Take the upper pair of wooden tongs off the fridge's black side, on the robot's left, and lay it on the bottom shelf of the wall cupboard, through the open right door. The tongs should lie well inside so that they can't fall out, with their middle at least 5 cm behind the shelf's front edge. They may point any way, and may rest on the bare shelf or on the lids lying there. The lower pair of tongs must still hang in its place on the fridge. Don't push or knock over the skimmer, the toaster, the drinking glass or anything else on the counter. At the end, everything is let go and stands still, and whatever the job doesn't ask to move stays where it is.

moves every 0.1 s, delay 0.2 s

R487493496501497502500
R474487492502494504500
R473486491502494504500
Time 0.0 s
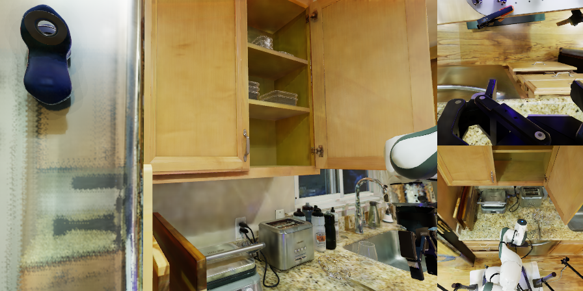C496 R623574383494598480413485453084e656472285

R467480488503492506500
R464477485503490507500
R459473483504489509500
R469477486503491507500
R469477485503490508500
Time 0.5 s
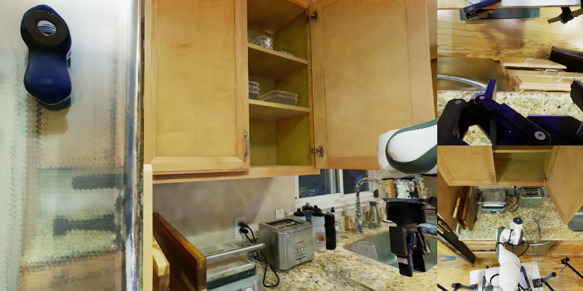C496 R614571381492598482417483446084e658473284

R467476485503489508500
R461473483503487509500
R468477486503489507500
R467476486503488508500
R466474485503487509500
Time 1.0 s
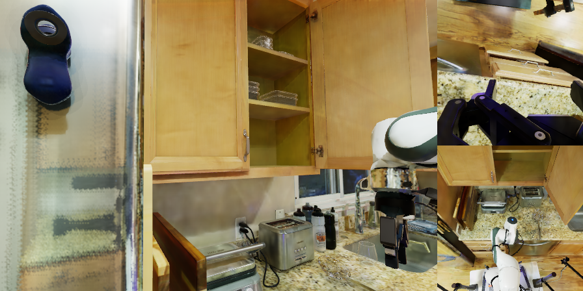C496 R601565377485598484426478436084e664476282

R461472484504486510500
R470477487503489508500
R469476488504488508500
R466475488504487509500
R461473487505486511500
